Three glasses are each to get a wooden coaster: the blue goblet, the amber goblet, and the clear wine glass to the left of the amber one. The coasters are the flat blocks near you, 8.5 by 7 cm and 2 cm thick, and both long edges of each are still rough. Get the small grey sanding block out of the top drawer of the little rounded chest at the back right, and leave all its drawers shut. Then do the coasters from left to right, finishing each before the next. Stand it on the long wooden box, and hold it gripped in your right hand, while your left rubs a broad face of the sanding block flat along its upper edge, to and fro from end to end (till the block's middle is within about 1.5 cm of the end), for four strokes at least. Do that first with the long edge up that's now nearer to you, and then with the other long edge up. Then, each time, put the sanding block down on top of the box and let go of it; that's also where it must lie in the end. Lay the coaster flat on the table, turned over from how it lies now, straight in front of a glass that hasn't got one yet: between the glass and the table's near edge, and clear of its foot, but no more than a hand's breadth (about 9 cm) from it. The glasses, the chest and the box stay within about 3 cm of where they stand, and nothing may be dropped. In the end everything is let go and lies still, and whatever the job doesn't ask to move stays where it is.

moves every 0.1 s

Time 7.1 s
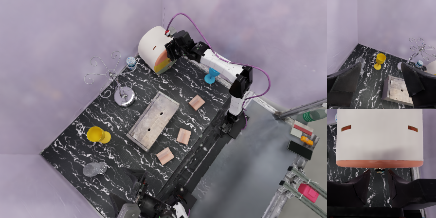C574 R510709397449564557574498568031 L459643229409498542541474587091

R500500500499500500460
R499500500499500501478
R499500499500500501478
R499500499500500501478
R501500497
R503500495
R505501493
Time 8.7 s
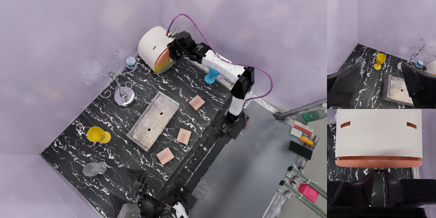C574 R511709396448564557573499568022 L459643229409498542541474587091

R501500498
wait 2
R503500497
R506501495
R512501488
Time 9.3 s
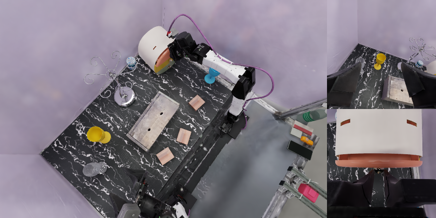C574 R511709395448564557573499568022 L459643229409498542541474587091

R516501483
R520501479
R521501478
R520501478
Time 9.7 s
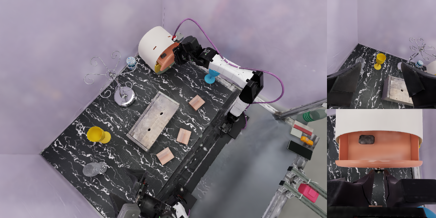C574 R518709389448564556573499569022 L459643229409498542541474587091

R520501478
R518501479
R516500481
R511500486
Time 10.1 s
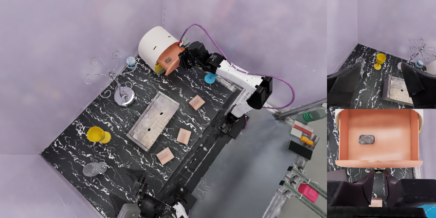C574 R526709381448565556573499569022 L459643229409498542541474587091

R508500489
R506500490
R506500491
R505500492
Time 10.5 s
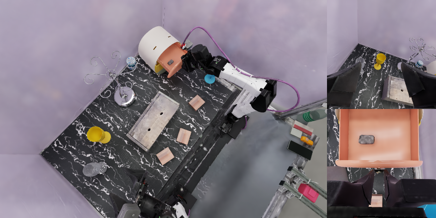C574 R529709377448565556573499569022 L459643229409498542541474587091

R504500494
R501500496
R502500496
R502500495
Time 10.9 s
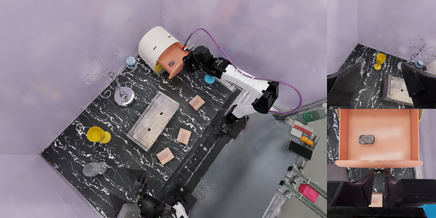C574 R530709375448564556573499569022 L459643229409498542541474587091

R502500495
R500499497
R498499499
R497499501
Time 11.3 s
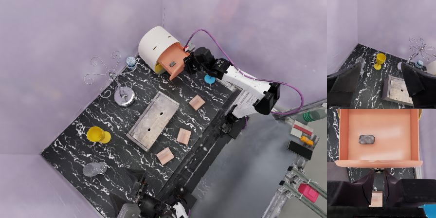C574 R531709374448564556573499569022 L459643229409498542541474587091

R497499501
R497499501
R497499501
R498499502
R498499502
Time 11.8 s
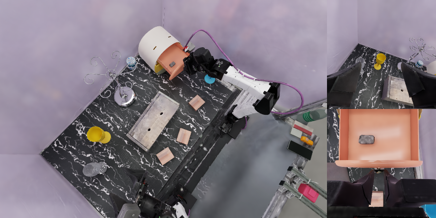C574 R531709374448564557574499568022 L459643229409498542541474587091

R498499502
R498499502
R499499502
R499499502
R499499502
R499499502
R499499502
R499499502
R499499502
R499499502
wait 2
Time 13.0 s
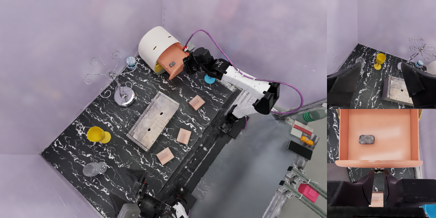C574 R531709374449564557574499568022 L459643229409498542541474587091

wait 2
R500499501500500500536
R500500501500499500536
R500500501500499500533
hold
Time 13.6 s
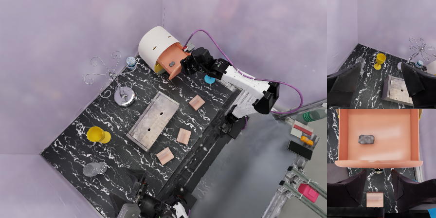C574 R531709374449565557574499567057 L459643229409498542541474587091

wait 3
R502492495
R505486492
R508466489
R512449486
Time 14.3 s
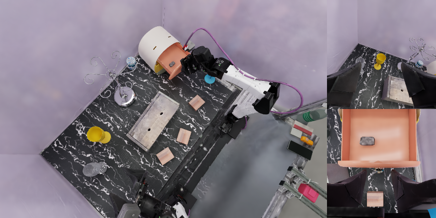C574 R531707374449564557574499568057 L459643229409498542541474587091

R501444493497500498500
R490452499495500496500
R478483506491501491500
R472517509486501486500
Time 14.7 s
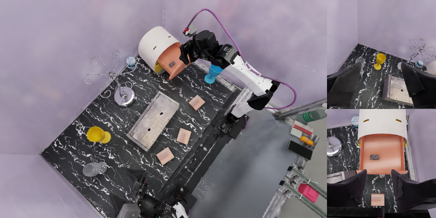C574 R524683378445559559573500568057 L459643229409498542541474587091

R472534507484501484500
R485528501487502487500
R492524497488502489500
R497521494489502491500
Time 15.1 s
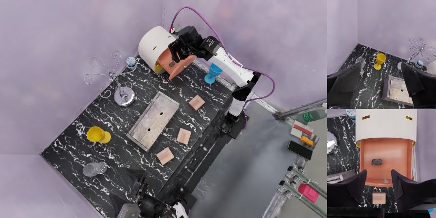C574 R516690383453571553573499568057 L459643229409498542541474587091

R495521496490502492500
R494525496489502491500
R496527494489502491500
R499521492490502493500
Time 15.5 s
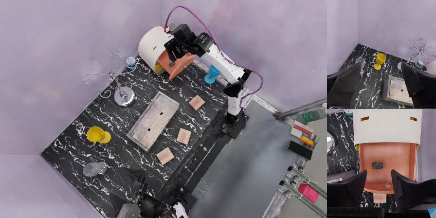C574 R512695385457576549574498567057 L459643229409498542541474587091

R502518489491501494500
R502515489492501495500
R500514490493501495500
R499516491492501495500
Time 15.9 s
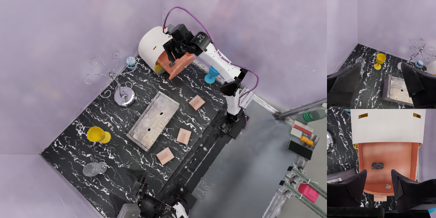C574 R512697385459578547574498567057 L459643229409498542541474587091

R500518491492501495500
R501516489492501495500
R503512489493501496500
R503508489495500497500
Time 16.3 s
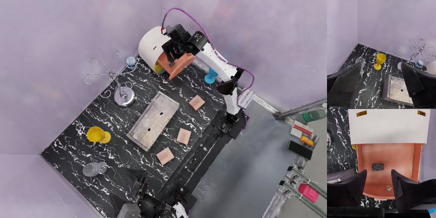C574 R511699386462580545575498567057 L459643229409498542541474587091

R503507489495500498500
R503507489495500498500
R503507489495500498500
R503507490496501498500
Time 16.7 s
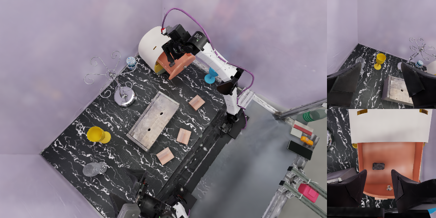C574 R511700385462581544574499567057 L459643229409498542541474587091

R503506492497501498500
R502504494
R502500497
R502497500
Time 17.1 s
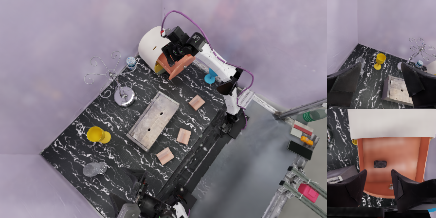C574 R512702383464584542575499566057 L459643229409498542541474587091

R501496501
R501495501
R501494501
R501494501
R501494501
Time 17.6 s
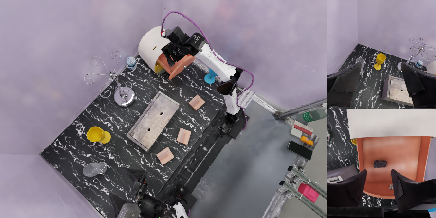C574 R512702382464584541575499566057 L459643229409498542541474587091

R501494501
R500496501
R500498502
R499500502
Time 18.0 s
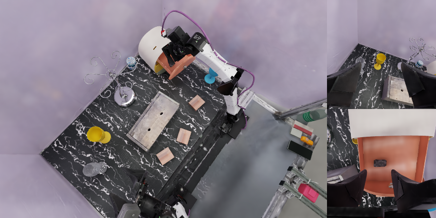C574 R512701382464583542575500566057 L459643229409498542541474587091

R499500502
R499500502
R499500502
hold
R499500502
R500504502499500499500
R500508502498499498500
R500516502496499496500
R500522502494499494500
R500528501492499493500
R500533500492499492500
R502534498492499493500
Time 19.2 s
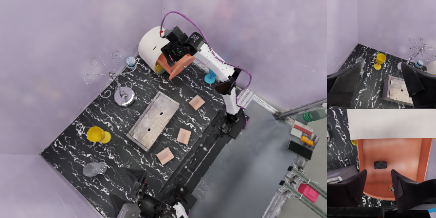C574 R511704383465585540575499566057 L459643229409498542541474587091

R503530498493499494500
R503529498494499495500
R501521500496499497500
R500517501497499499500
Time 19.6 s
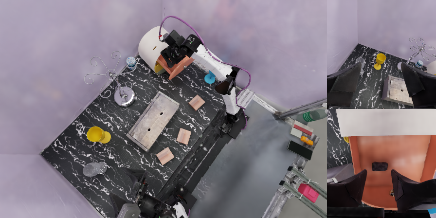C574 R512711382470588537575498566057 L459643229409498542541474587091

R500512501
R500509501
R501504500
hold
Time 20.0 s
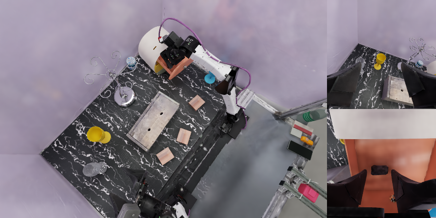C574 R512714383470588536575498566057 L459643229409498542541474587091

R501498499
R502499498
R502500498
R502500498
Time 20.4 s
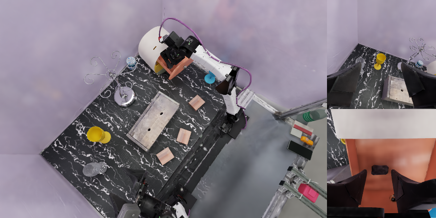C574 R512714382469588536575499567057 L459643229409498542541474587091

R502499499
hold
hold
hold
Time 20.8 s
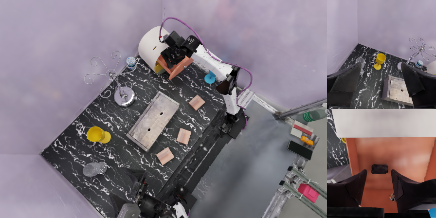C574 R512713382469588535574500567057 L459643229409498542541474587091

hold
R501501500500499499460
R501501500500499499460
R500501500500500499460
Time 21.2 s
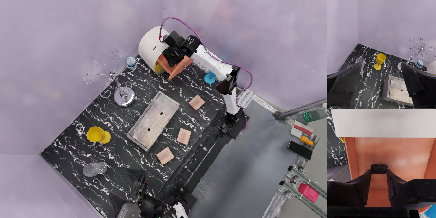C574 R512713383469588535574500567036 L459643229409498542541474587091

R500501499500500499465
R500501499500500499465
R500501500500500499465
R500495500501500500490
R501489500502500501490
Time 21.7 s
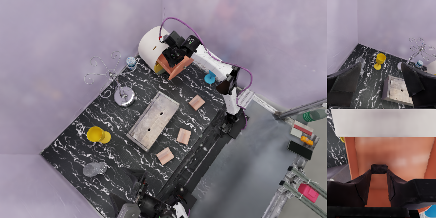C574 R512713382469588535574500567036 L459643229409498542541474587091

R500471501505500504490
R500455501508501507490
R499440499512500511490
R500436495515499513490
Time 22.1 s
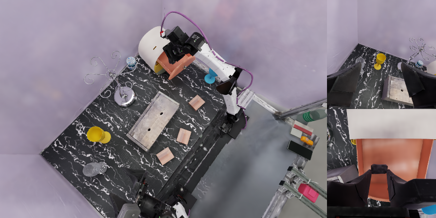C574 R512702383462584540574501567036 L459643229409498542541474587091

R498450481513496509490
R491460468511493507490
R485476465508491504490
R481493463504490501490
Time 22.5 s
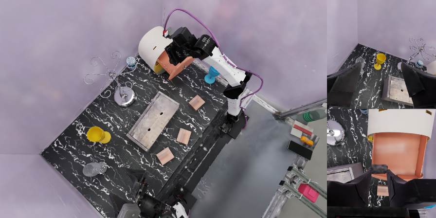C574 R510689373453577543568501573036 L459643229409498542541474587091

R481502465503490499490
R482503463502490499490
R485499471503492500490
R485494469503492502490
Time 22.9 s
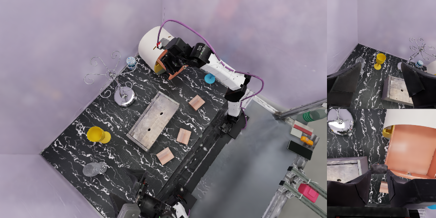C574 R506691361451579537560499580036 L459643229409498542541474587091

R486493467503492502490
R484495461503490501490
R486496467502492501490
R486499467502492500490
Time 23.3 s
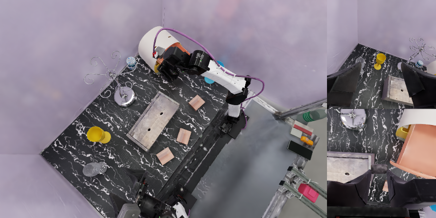C574 R502690350447578533551499586036 L459643229409498542541474587091

R487501467502492500490
R486502461502490499490
R488503466501492499490
R488507467501492499490
